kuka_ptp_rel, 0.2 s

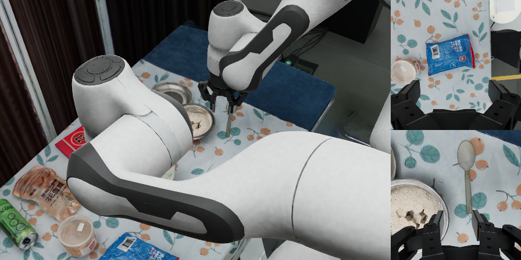R joints 0 4 7 -148 -2 151 26, 444 -197 94, 0 -1 -100, -89 -46 1, 36. L joints 0 -41 1 -154 0 112 46, 321 254 296, -3 0 -100, -100 1 3, 85. Camera -57 523 1045, 41 -49 -77, -77 -64 1

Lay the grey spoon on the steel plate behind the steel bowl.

R: PTP_REL {A1 -2.53, A2 0.91, A3 -1.37, A4 -0.70, A5 0.79, A6 1.44, A7 -7.92}
R: GRIP(36.1)
